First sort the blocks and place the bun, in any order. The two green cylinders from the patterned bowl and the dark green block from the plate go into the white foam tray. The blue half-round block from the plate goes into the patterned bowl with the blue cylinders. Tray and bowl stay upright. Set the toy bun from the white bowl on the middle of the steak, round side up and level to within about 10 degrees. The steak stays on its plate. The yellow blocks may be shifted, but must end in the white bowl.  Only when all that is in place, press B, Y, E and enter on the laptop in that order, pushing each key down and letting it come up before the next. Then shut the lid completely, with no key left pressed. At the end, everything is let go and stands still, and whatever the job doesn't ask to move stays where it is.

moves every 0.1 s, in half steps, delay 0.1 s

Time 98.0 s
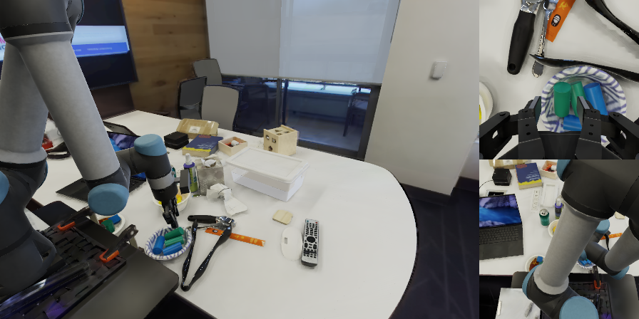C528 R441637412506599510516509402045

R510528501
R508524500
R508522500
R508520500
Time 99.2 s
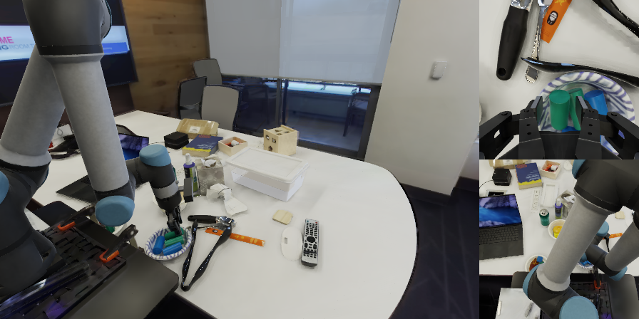C528 R443645412506599510516509402042

R503508503
R503508503
R503508503
R503508503
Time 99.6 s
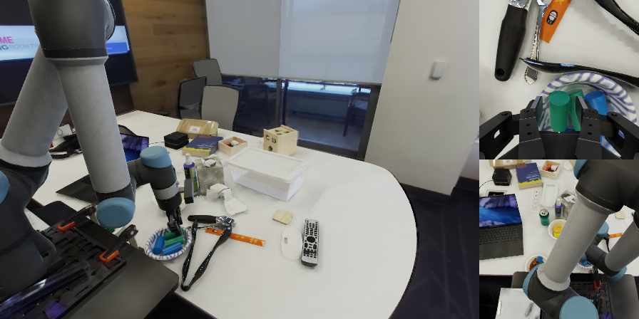C528 R443646412506599510516509402042

R503508503
R503508503
R501508502
R501508502
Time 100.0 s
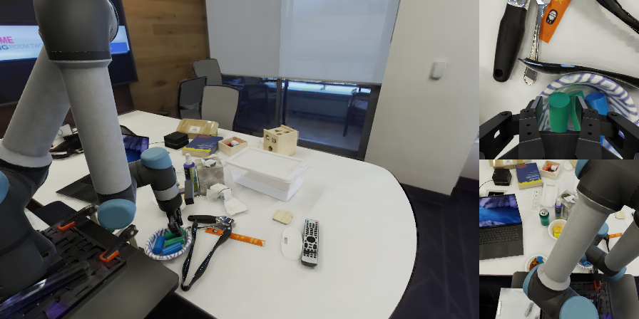C528 R443647412506599510516509402042

R501508502
R501504502
R503502503
R503502503
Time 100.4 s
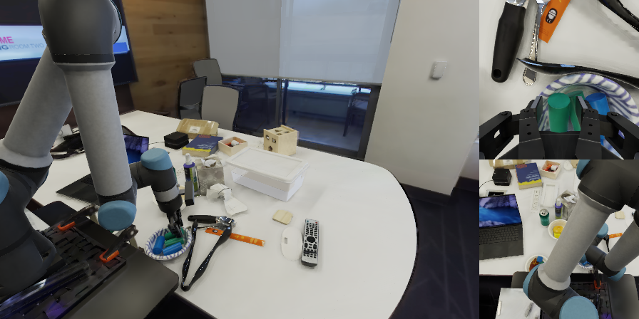C528 R443648412506599510516509402042

hold
hold
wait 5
R498498499500500500460
R498498499500500500460
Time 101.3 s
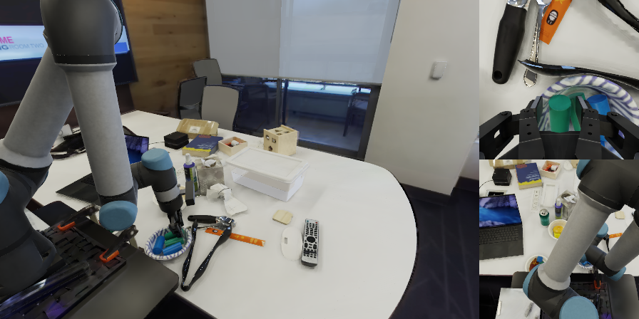C528 R443648412506599511516509402042

R498498499500500500460
hold
R500498500500500500471
R500500500500500500473
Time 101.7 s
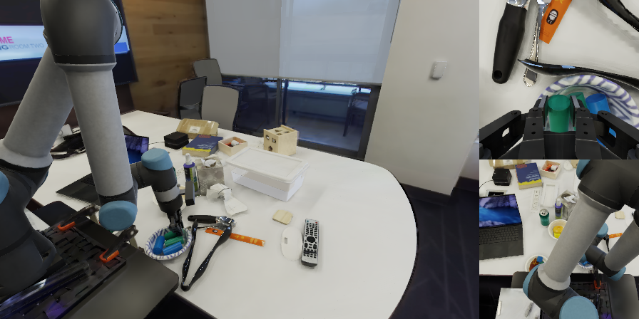C528 R443648412506599510516509402027

R500500500500500500473
R500500500500500500473
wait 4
R500482500
R500466500
R500438506
R501416513
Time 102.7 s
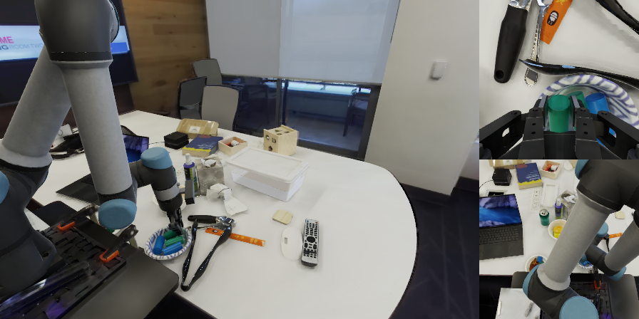C528 R443646412506599511516509402027

R501400544497488503490
R500388572492478506490
R500382601489468510490
R500378624487462511490
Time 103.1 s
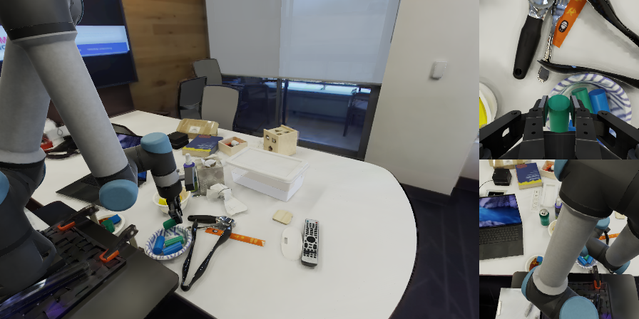C528 R443635417504599510520509402027

R501376637486458513490
R501404608489466510490
R500402612489466510490
R500400616489464510490
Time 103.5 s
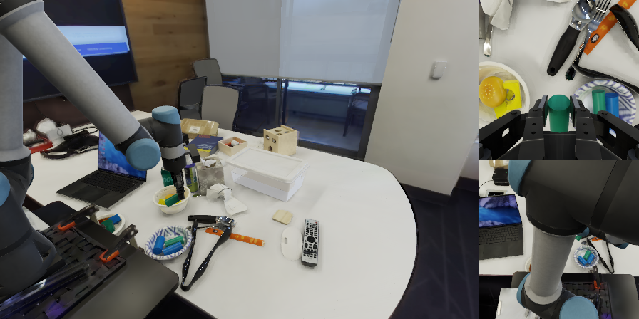C528 R444622431498600504535505406027

R502392627487460511490
R503384639486458513490
R503408608489466510490
R502406612489466510490
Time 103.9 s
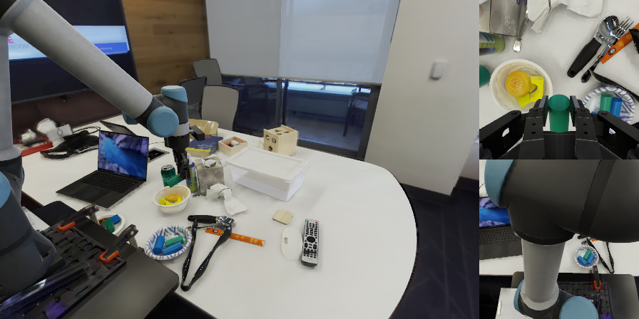C528 R444610446493600499549502413027

R500404616489464512490
R502396627487460511490
R501388637486456513490
R502384643484456512490
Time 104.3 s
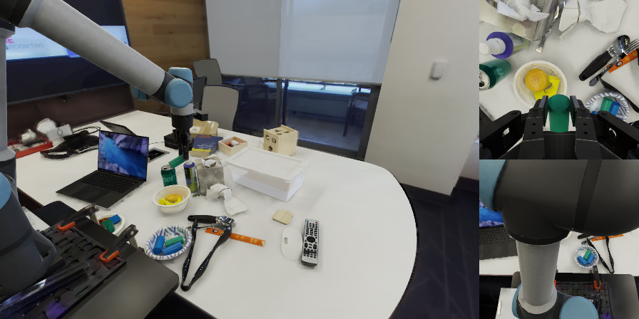C528 R444598460490599493561501421027

R502412610489466512490
R502410612489466512490
R500408616489464512490
R501428591490472508490
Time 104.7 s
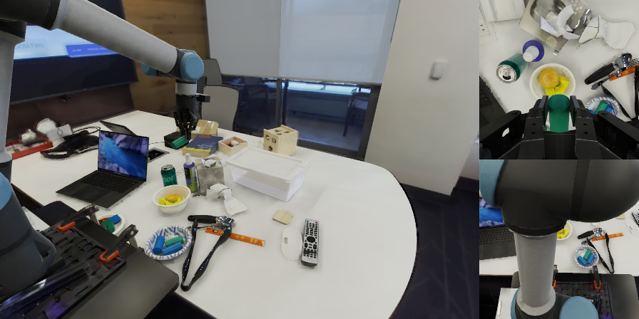C528 R444585475487598486573500432027

R501450566492478506490
R501472537495488503490
R501488519498494501490
R502498509
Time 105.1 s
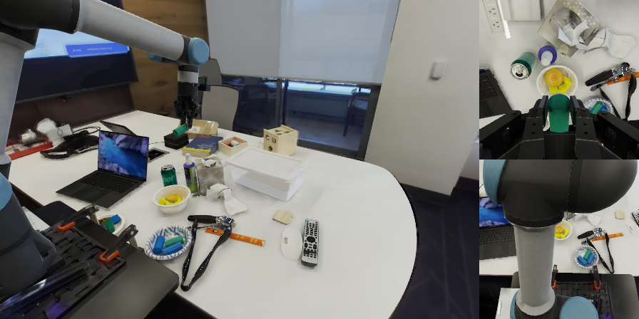C528 R444578484486597481579500439027

R501502504
R501504502
hold
hold
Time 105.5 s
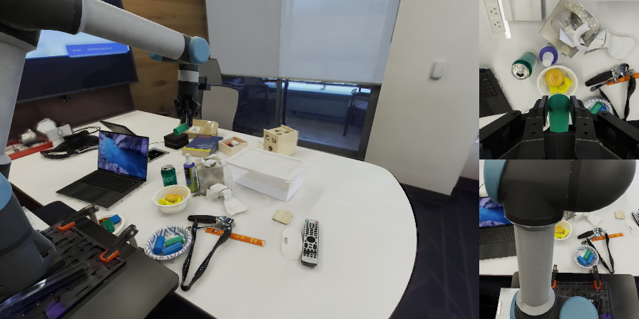C528 R445577485486597481580500440027

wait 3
R503510511
R514536549
R525580600
R533634656
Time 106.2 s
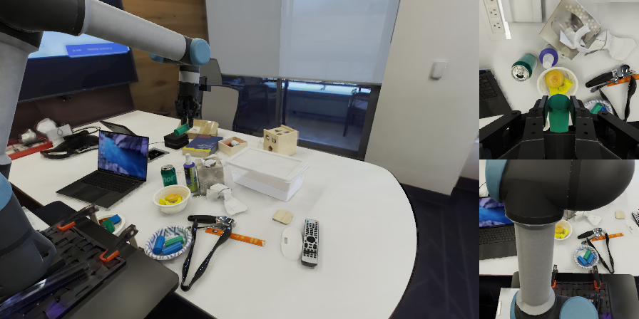C528 R445579487485597480580500440027

R532690699
R525664666
R512700675
R498724673
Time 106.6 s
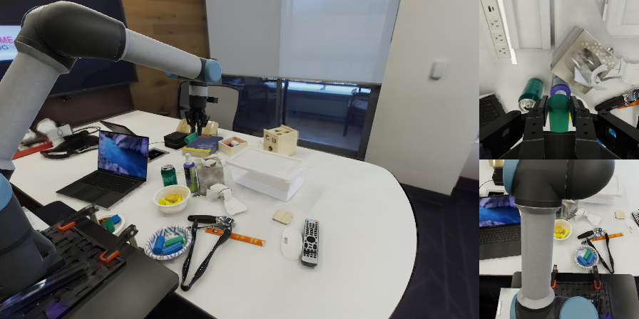C528 R449597506485597480580500440027

R493684635
R480698629
R473690611
R473662588
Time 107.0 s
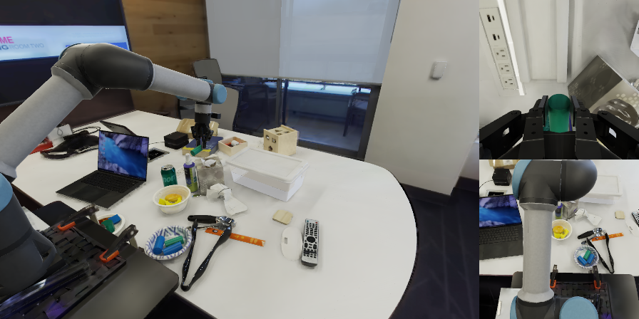C528 R449621524486597480580500440027

R478618560
R486572538
R491538520
R495518511
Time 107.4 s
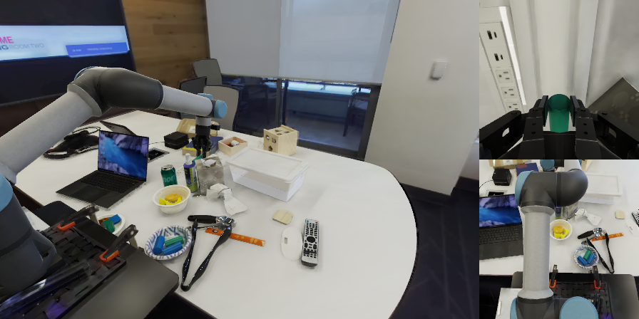C528 R446637533486597480580500440027

R497508505
R499504504
hold
hold
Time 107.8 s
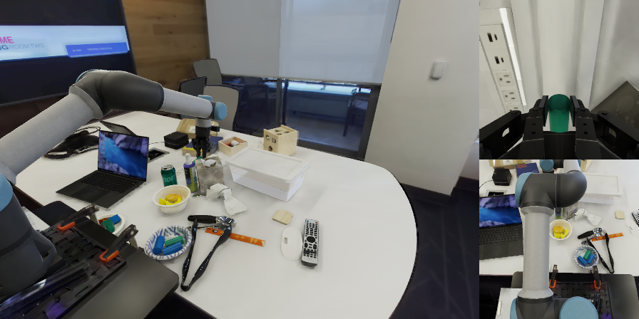C528 R446639533486597481580500440027

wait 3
R500506500
R498514499
R498520499
R498524499500498500490
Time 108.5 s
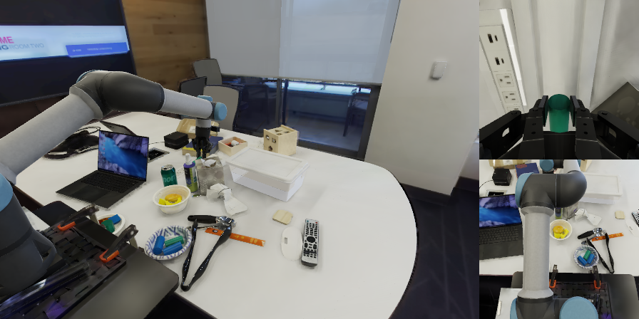C528 R446639534486597481580500440027

R500526500
R500524500
R500524500
R500522500
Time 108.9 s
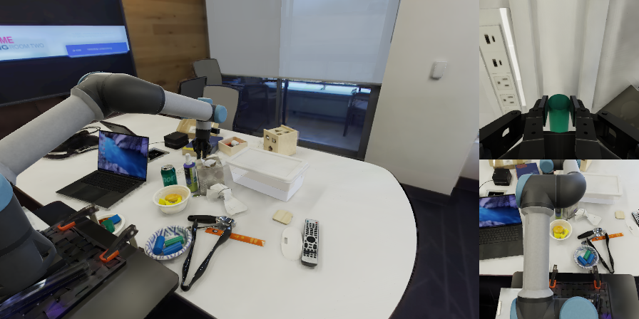C528 R446642534486597481580500440027

R500520500
R500518500
R500514500
R500512500
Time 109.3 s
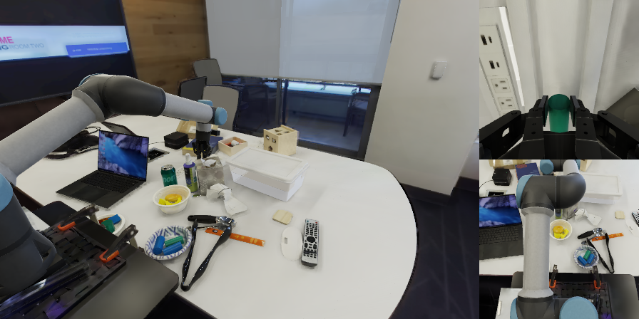C528 R446645534485597481580500440027

R500512500
R500512500
R500510500
R500510500
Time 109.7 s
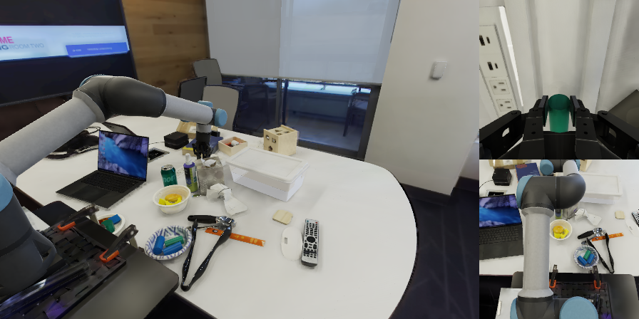C528 R446646534485597481580500440027

R500510500
R500510500
R502508501
R502508501
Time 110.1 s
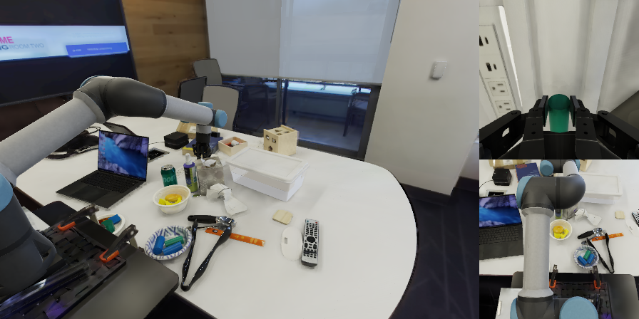C528 R446647534485597481580500440027

R502508501
R502508499
R501510498
R501510498
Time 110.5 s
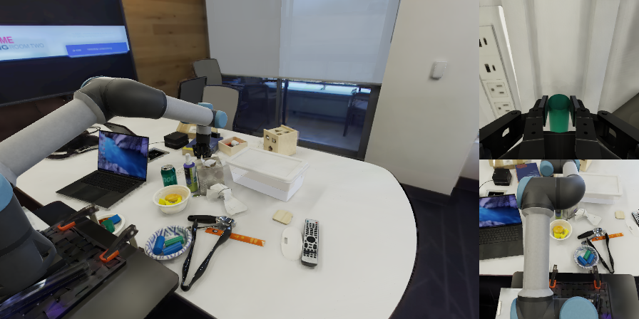C528 R446648534486597481580500440027

R501508498
R501506498
R501506498
R501504498
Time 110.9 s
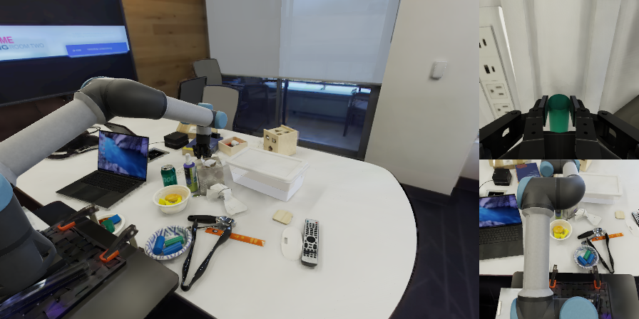C528 R446649534486597481580500440027

hold
hold
hold
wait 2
R500500500500500500514
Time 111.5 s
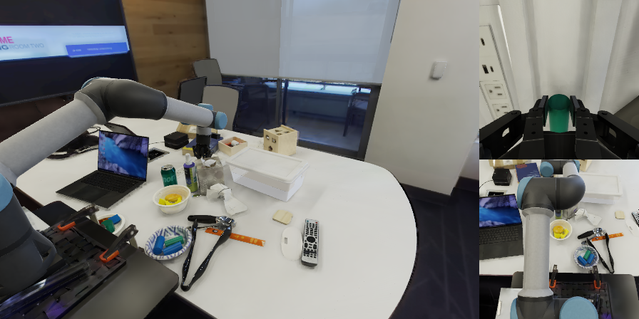C528 R446649534486597480580500441027

R500500500500500500510
R500500500500500500510
R500500500500500500510
R500500500500500500507
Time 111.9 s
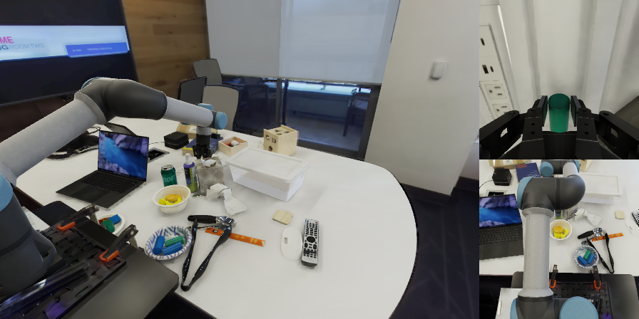C528 R446649534486597480580500441034

hold
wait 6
R500484500
R500466500
R498440493
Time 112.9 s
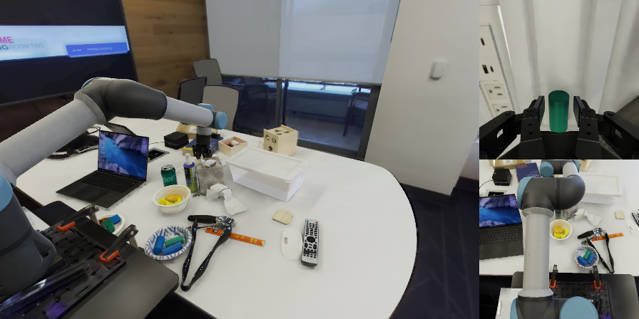C528 R446649534486597480580500441037

R497416489
R490394466498506493500
R483378446495512486500
R475366423493520480500
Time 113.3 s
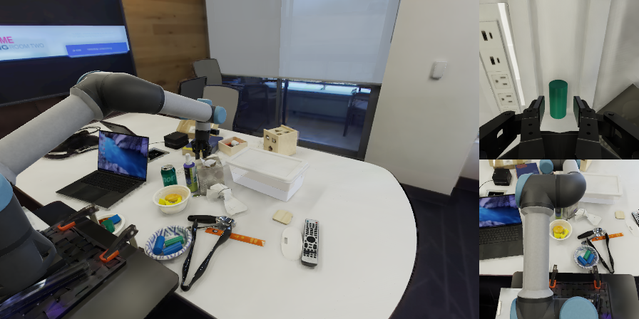C528 R445641532486597480580499440037

R469358407490524475500
R463354395491526473500
R470386418493520480500
R469384413493520480500
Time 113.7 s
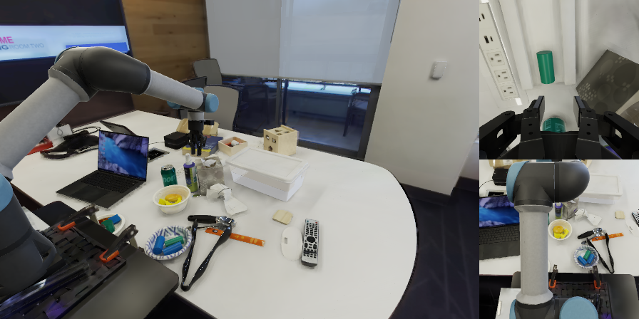C528 R442626522493597477574490433037

R468382411492520477500
R466372402490522475500
R463362395491524473500
R470390418493520480500
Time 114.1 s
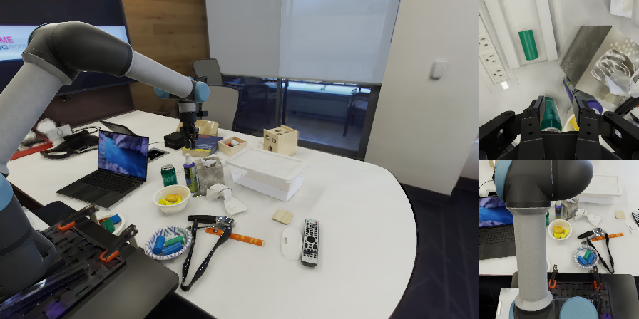C528 R438612511500596474566480428037

R469388413493520478500
R468384411492522477500
R464372402490524475500
R462362393491526473500
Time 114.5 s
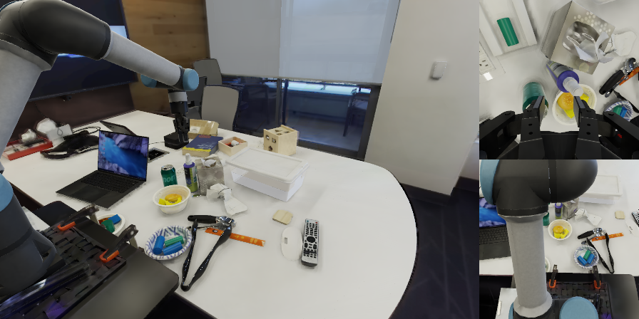C528 R435599500506595470557472423037

R469392415493520480500
R467390413493520480500
R475420438493514486500
R483442456497510489500
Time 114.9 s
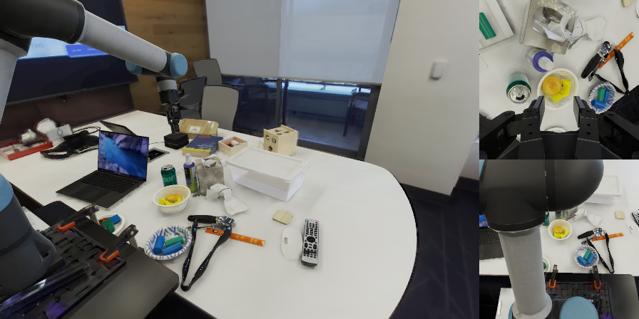C528 R431585489512593466547464419037

R489464472498506493500
R493478486
R496486493
R497490495
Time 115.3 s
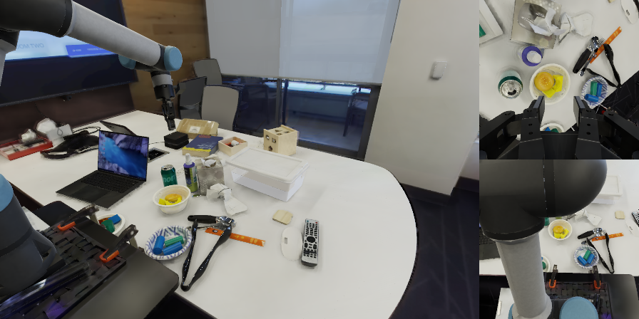C528 R430580485514592464543461418037

R497494497
R498496499
hold
hold
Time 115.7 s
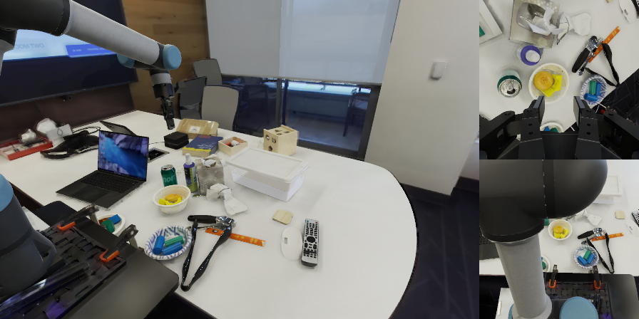C528 R429579485515592464543461418037

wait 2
R505508497
R514528487
R528558472
R546592450
R562626423
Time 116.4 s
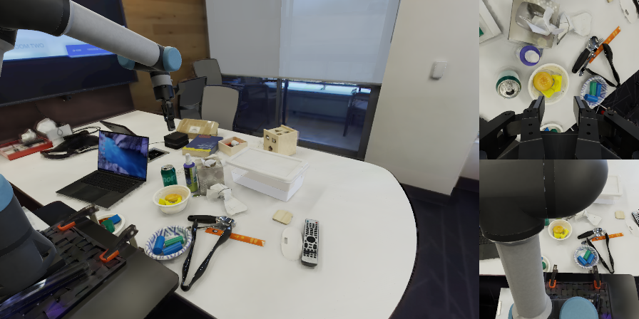C528 R430582483515592464543461418037

R571656397
R573678366
R565692339501500502500
R547650368
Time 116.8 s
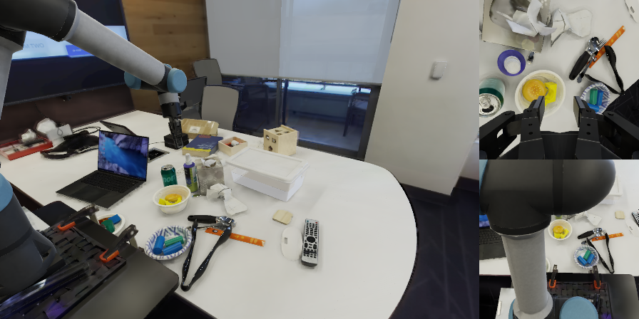C528 R438598473515592464543461418037

R536650348
R523646332
R510648306
R496644288
